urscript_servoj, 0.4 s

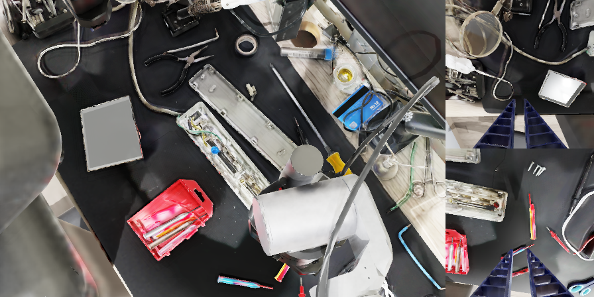R joints -65 -65 71 -118 -75 79 -37, 281 -205 92, -1 -1 -100, 29 -96 0, 22. L joints -61 91 -66 -135 83 73 27, 237 270 154, 0 0 -100, 1 -100 0, 15. Camera 176 -200 951, 14 21 -97, 82 -57 0
servoj([-1.1301, -1.1301, 1.2387, -2.0543, -1.3090, 1.3797, -0.6497]) # right
rq_move(200) # right
servoj([-1.0565, 1.5888, -1.1520, -2.3535, 1.4476, 1.2700, 0.4635]) # left
rq_move(218) # left

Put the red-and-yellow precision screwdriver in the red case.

servoj([-1.1121, -1.1348, 1.2509, -1.9572, -1.3117, 1.3411, -0.7935]) # right
rq_move(197) # right
rq_move(221) # left
